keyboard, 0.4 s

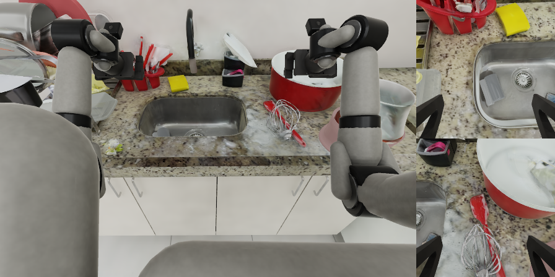R 272 308 573, 1 69 72, 100 0 -1, 86. L -253 311 585, 2 69 72, 100 0 -3, 89. Base. Camera 532, -1 72 70, 100 2 0

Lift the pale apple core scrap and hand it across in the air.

L> a5 f5 s5 k2 j1 x34
